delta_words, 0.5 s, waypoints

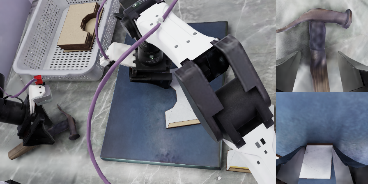R -143 677 413, -30 95 -2, -3 1 100, 50. L -472 692 307, 57 82 4, 39 -22 -90, 66. Camera 717, -26 84 47, 95 30 0

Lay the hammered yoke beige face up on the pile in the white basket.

R right 1 up 3 away 1 tipleft 1 close 42 L left 2 up 37 away 7 tipnear 3 ccw 1 tipright 2 open 20
